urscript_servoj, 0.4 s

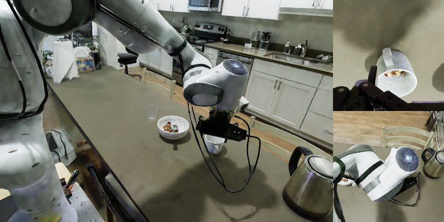R joints -9 12 -16 -122 32 138 -76, 566 -201 148, 25 20 -95, -50 86 5, 87. Camera -13 -503 617, 62 61 -49, 71 -70 3
servoj([-0.1511, 0.2010, -0.2796, -2.1360, 0.5578, 2.4124, -1.3303])
rq_move(2)

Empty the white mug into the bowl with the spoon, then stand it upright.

servoj([-0.2730, 0.3677, -0.1792, -2.0229, 0.8474, 2.4243, -1.7678])
rq_move(0)
